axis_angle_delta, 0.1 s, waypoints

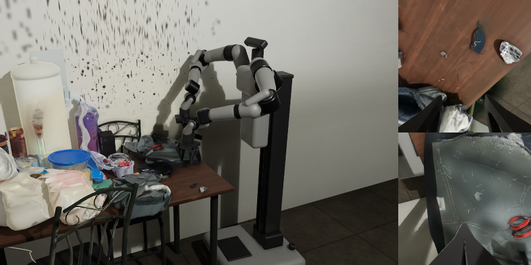R 322 -153 161, 0 0 -100, 98 -17 0, 0. L 417 163 143, 7 -2 -100, -67 74 -6, 45. Camera 911 1702 867, -32 -88 -34, -94 34 0

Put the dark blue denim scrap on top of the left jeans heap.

right position: 0.0 0.0 0.0; rotation: 0.07 -0.88 0.48 0.6
left position: -2.9 0.3 -7.0; rotation: 0.16 0.27 -0.95 10.3; gripper: 4.7
